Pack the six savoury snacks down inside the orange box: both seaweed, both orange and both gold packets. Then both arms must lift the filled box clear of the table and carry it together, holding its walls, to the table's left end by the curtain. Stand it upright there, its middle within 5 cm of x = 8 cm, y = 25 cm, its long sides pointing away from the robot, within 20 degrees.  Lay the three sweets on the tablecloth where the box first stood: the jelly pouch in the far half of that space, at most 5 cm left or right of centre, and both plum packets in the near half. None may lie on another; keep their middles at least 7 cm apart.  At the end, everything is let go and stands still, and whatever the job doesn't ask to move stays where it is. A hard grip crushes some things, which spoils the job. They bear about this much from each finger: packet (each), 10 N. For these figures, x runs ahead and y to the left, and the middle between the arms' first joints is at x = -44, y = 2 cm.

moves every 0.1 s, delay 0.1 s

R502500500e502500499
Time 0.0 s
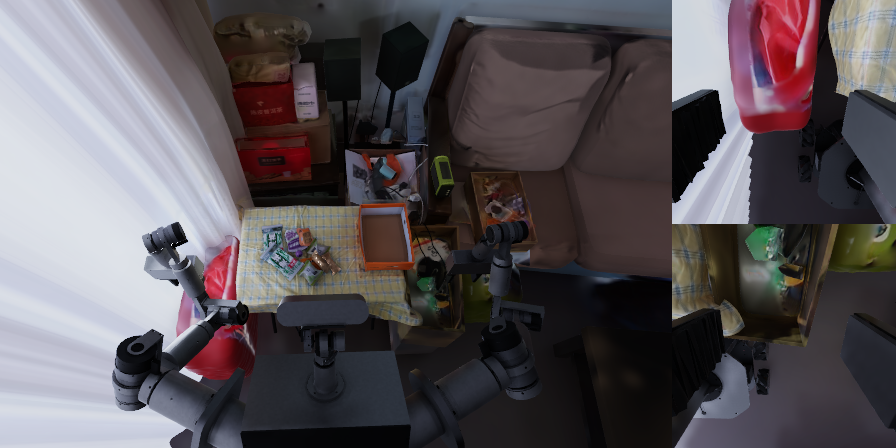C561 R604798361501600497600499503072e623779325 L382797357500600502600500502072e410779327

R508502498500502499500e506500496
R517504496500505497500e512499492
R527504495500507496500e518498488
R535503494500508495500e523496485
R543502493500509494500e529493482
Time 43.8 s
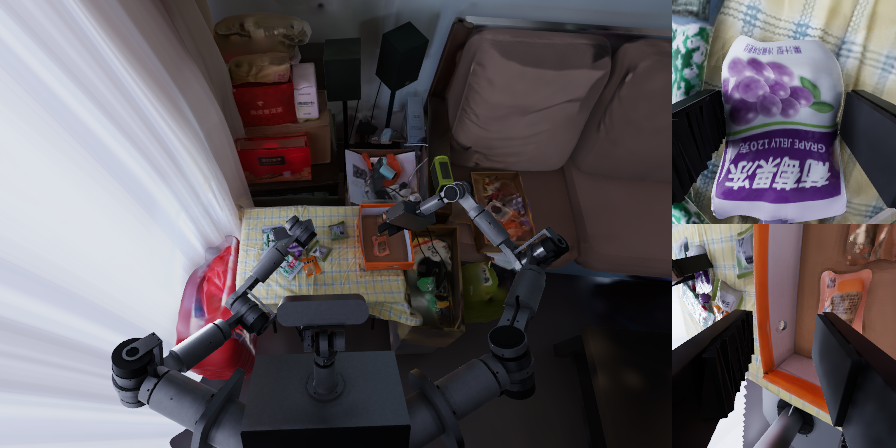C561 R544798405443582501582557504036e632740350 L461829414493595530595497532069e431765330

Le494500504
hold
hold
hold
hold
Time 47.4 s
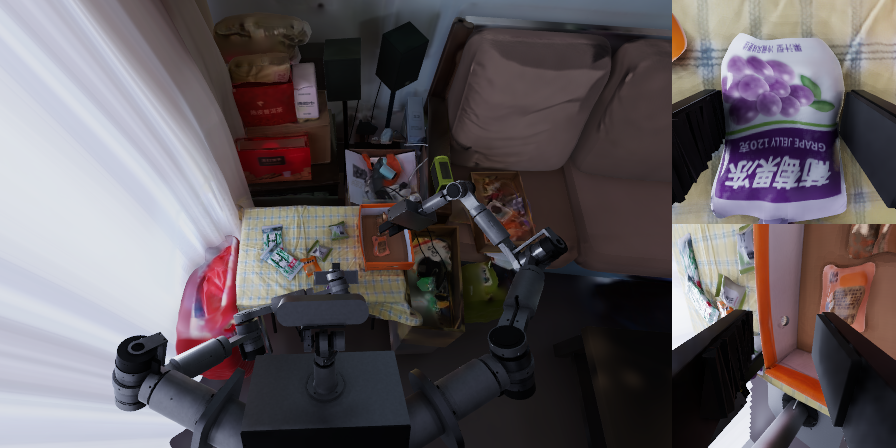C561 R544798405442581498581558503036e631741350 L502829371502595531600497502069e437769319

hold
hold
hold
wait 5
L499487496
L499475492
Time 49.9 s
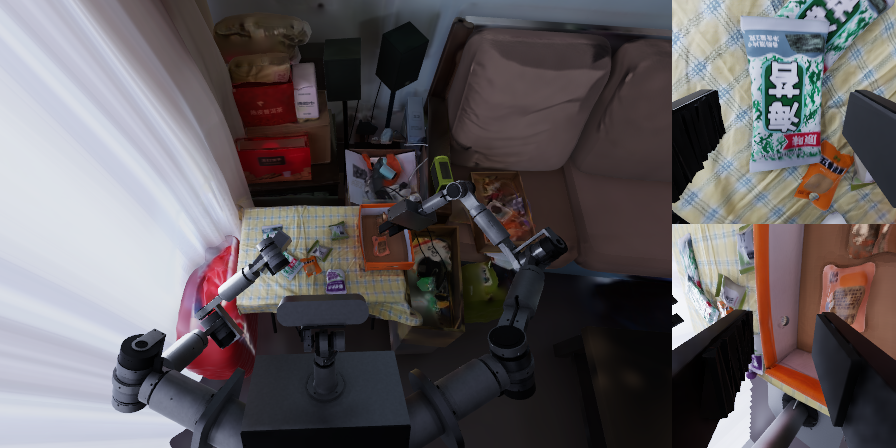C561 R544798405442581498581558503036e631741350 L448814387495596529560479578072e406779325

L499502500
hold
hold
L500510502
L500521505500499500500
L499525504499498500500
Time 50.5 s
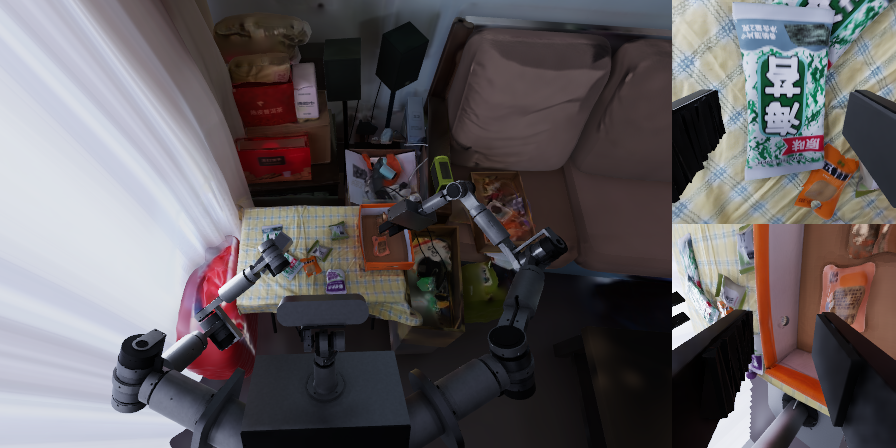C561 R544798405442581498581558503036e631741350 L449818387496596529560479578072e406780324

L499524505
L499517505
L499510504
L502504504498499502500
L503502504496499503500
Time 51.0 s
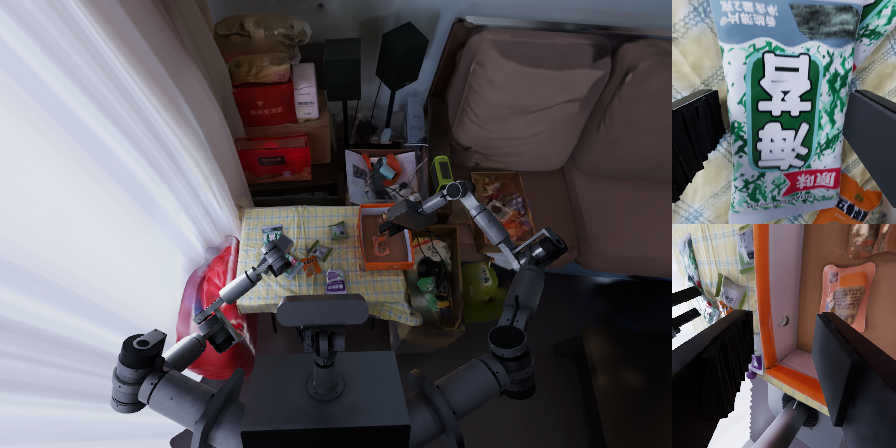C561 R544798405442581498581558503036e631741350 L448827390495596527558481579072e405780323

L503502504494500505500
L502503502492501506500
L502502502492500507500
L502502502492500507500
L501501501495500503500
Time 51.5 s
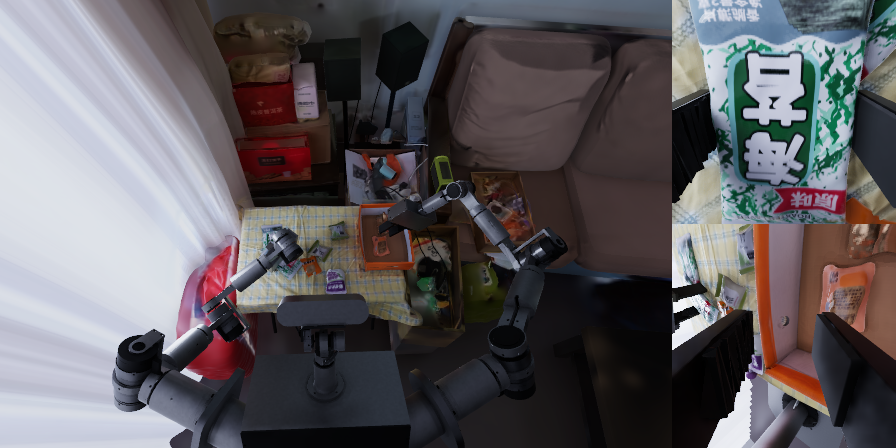C561 R544798405442581498581558503036e631741350 L448830391484598514559498581072e412774329

L501499501
hold
hold
L500500500500500500494
L500500500500500500494
L500499500
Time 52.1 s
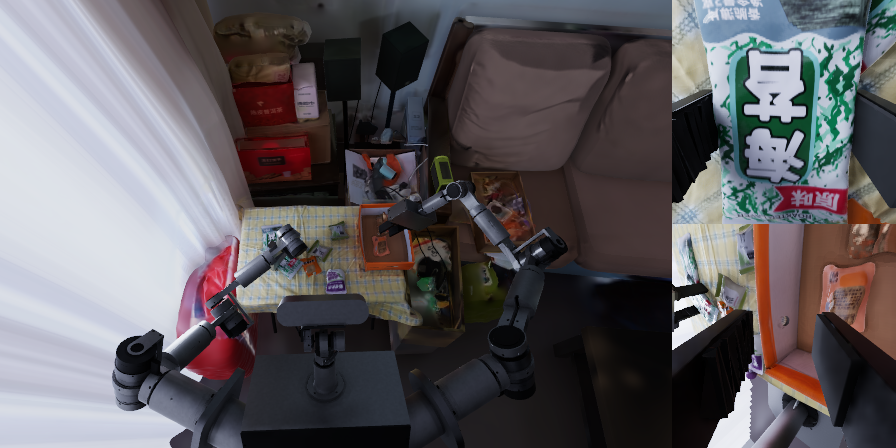C561 R544798405442581498581558503036e631741350 L449830391483598512559501581070e415771331

hold
hold
L500500500500500500507
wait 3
R488497494500500502500 L500488500
R476493488500500503500 L500476500
R464490481500500504500 L505469501502503498500
R455487477500500505500 L510466501503505495500
R451486474500499505500 L519473501505510490500
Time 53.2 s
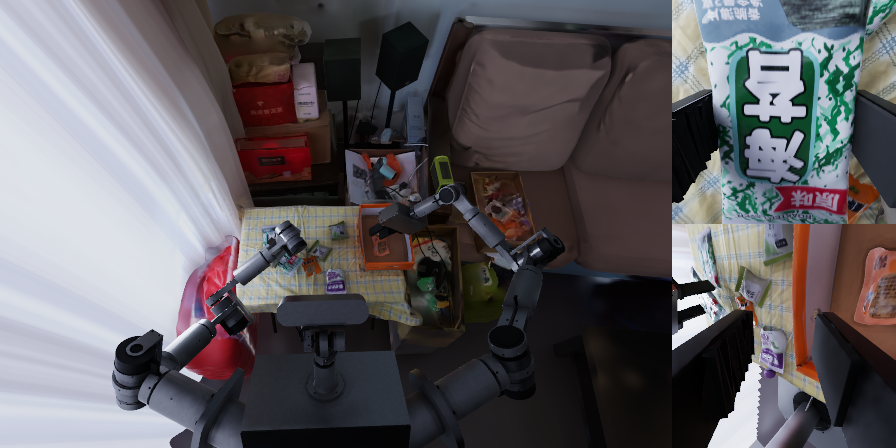C561 R532794399437578499578563502036e630742351 L450820390485598513561499579070e415770332

R451486474500499505500 L527480501507515486500
R452486475501500506500 L527486499508516486500
R452486475501500506500 L527489500508516486500
R463489480500499504500 L527490499507516485500
R472492485500499503500 L527489499507516485500
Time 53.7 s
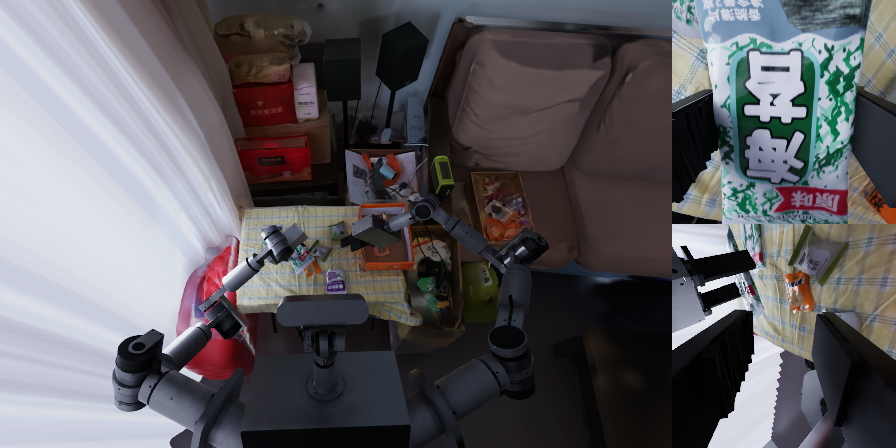C561 R508787385430572498571570502036e622746352 L465810392515595527577472557070e409774330

R486496493 L527489499507515486500
R496499498 L527490499507515486500e493512487
L527489499507516485500e494512487
L528489498507516485500
L527489498507515486500
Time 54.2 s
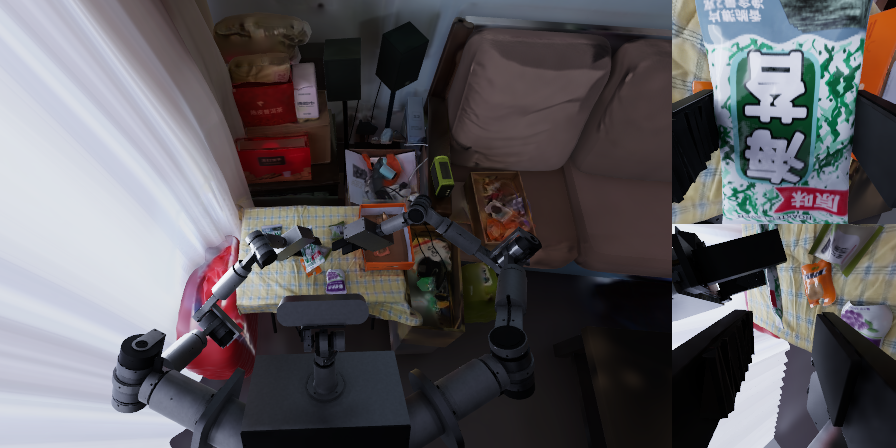C561 R502785382429570498570571502036e619747353 L480803392549582530578444526070e404780324

L526490498507515486500
L521492499505512488500
L515494500503509491500
L508497500502505496500
hold
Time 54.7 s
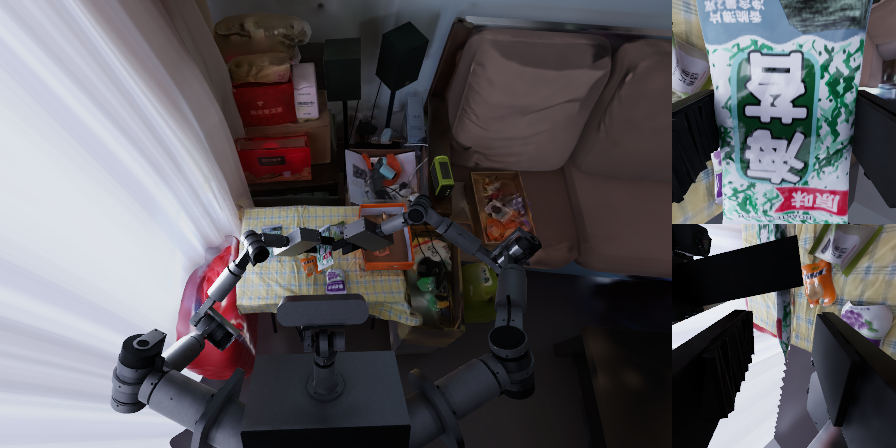C561 R502785382429570498570571502036e619747353 L492798391571566524568426502070e402782322

hold
hold
R493508500
R487517500500501499500
R482521498
R480521498
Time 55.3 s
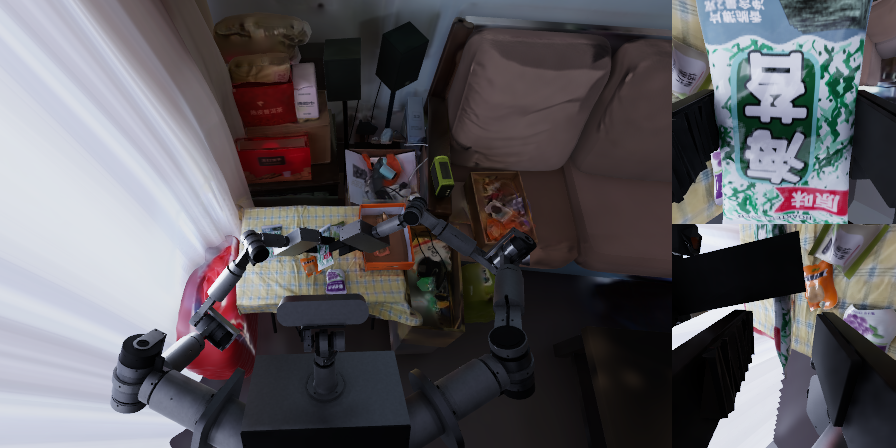C561 R499789382429571499571571502036e616749353 L493798391571566524567426502070e402782322

R483517499
R487512499
R493506499499500500473
R498502499499499500473
R500500500500499500491
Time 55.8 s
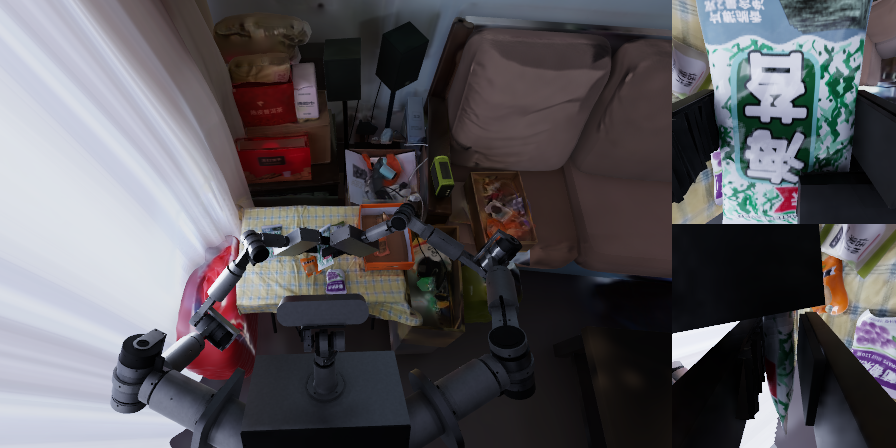C561 R492796381429571498571571502015e610753353 L493798391571566524568426502070e402782322

hold
hold
hold
R500500500500501500505
hold
hold
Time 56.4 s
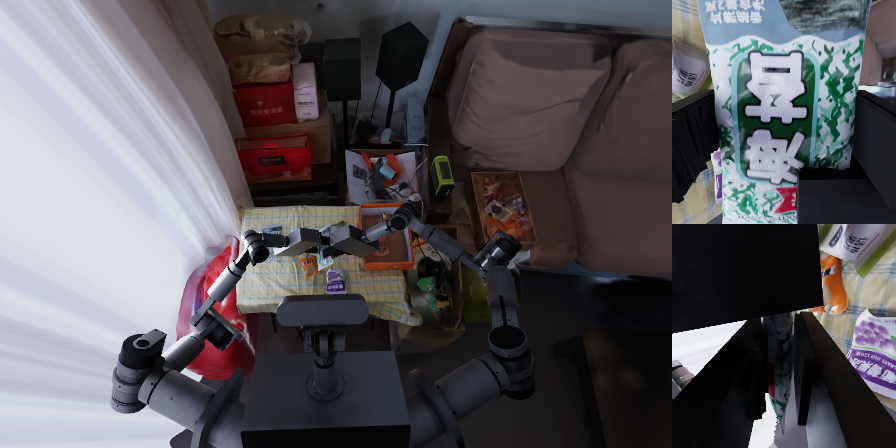C561 R492796381429571498571571502012e609753353 L493798391571566524568426501070e402782322

hold
L500500500500500500514
hold
hold
hold
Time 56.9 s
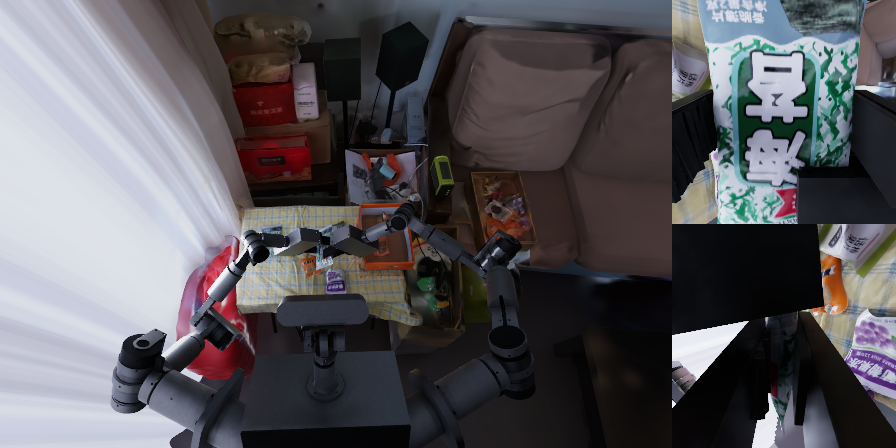C561 R492796381429571498571571501010e609753353 L492798391571566524568426501071e401782322

hold
hold
L491491500
L482483500
R510495501 L468491507500499506500
R520489501 L457502512499498512500
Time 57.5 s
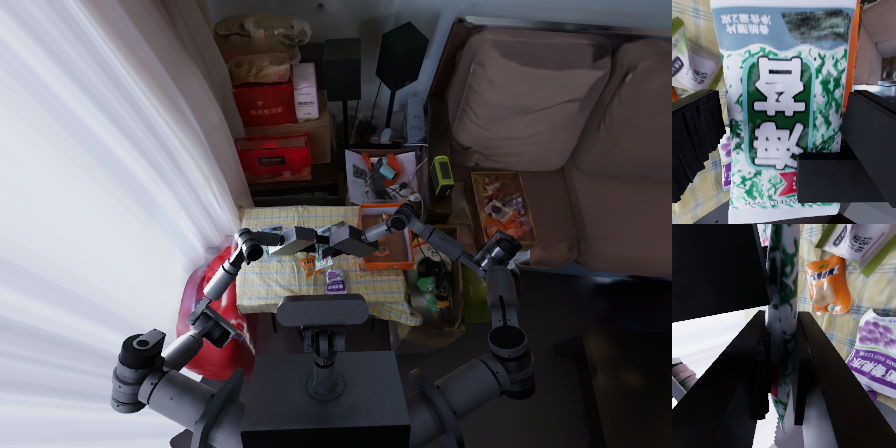C561 R493795381429571498571571502010e611752353 L487796391570568524569428502072e399781324

R532489503500500499500 L451510516499497516500
R539491506500500498500 L448516518499496518500e492490513
R546496511500500496500 L447518518499496519500e495490512
R550499514501499495500 L449518517499497519500
R552501515501500494500 L448518518499497519500
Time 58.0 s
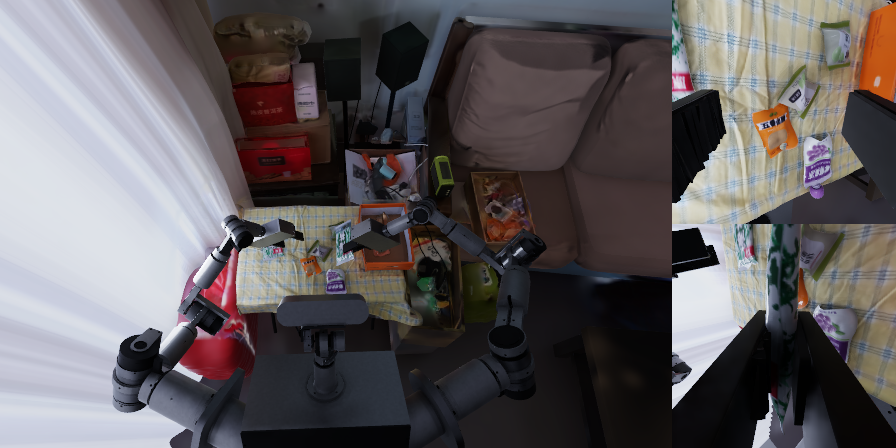C561 R512792385432574498574568502010e624747351 L460802398544586524587452509072e393776330

R551501515500500494500 L447518518499497519500
R551500515500500494500 L455519517499497516500
R551500515500500495500 L463520515499497514500e501495505
R549500514500500495500 L481519509499499508500e505500500
R548501514500500495500 L498517505
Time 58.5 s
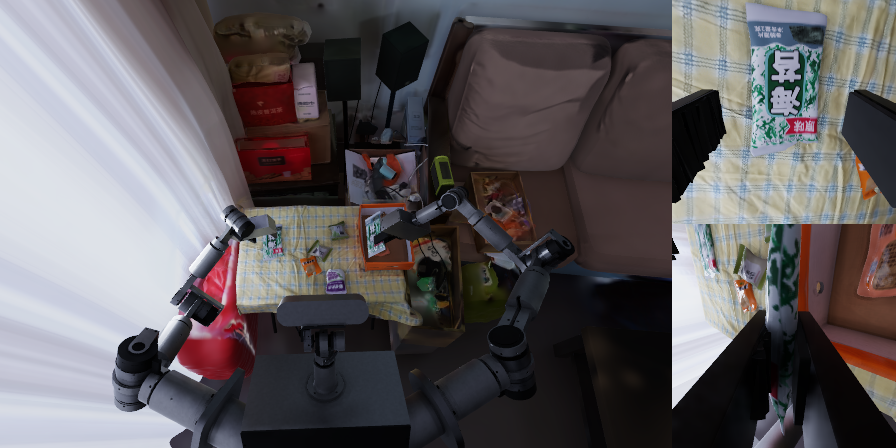C561 R539792393440580498580560504010e636739348 L436813406516596523597481515072e389771335

R538500511500500496500 L502510502
R528500508500500497500 L500503500
R513500504
R503500502
hold
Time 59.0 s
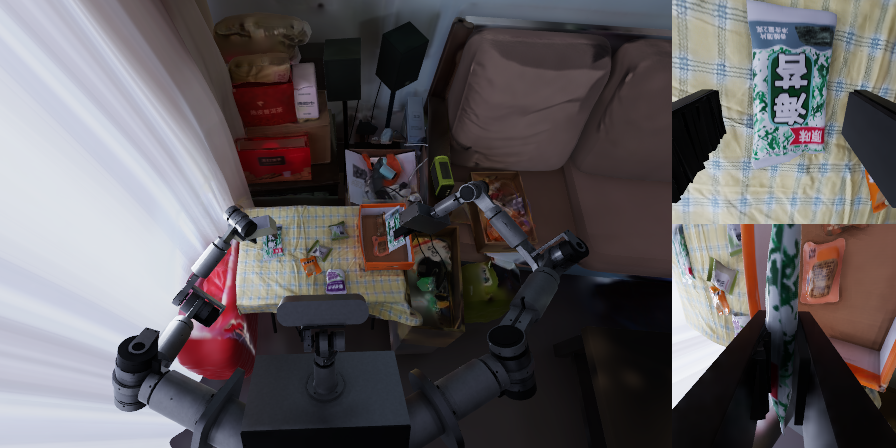C561 R553792398445584498583555504010e641735346 L436816407515596523597481515072e390771335

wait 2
R500510500 L502511503
R501521499 L504521506
R501531498 L504525505
R500537499500501499500 L504524505
R500536498 L504517503
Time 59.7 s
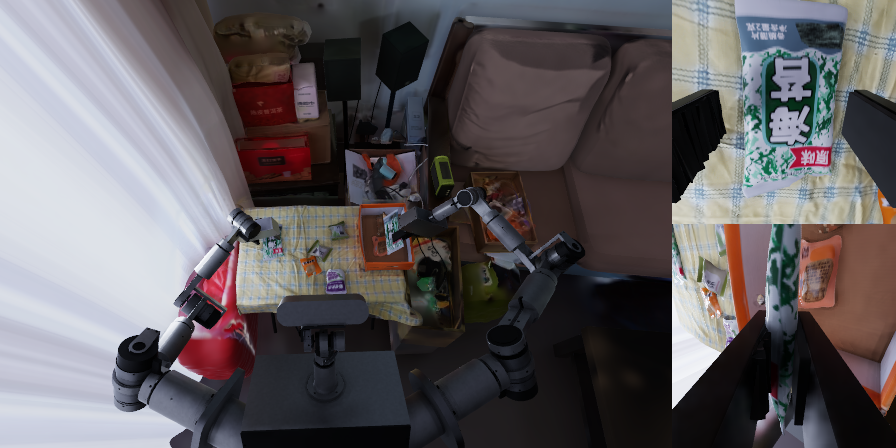C561 R553801398445583498583555504010e640738345 L437824410515596523597481515072e392772334

R501533497 L504510502
R501524498 L506504502500501501500
R500517499 L507502501500501502500
R499509500499500500519 L505502501499500506500
R500502500499500500519 L503504500499500510500
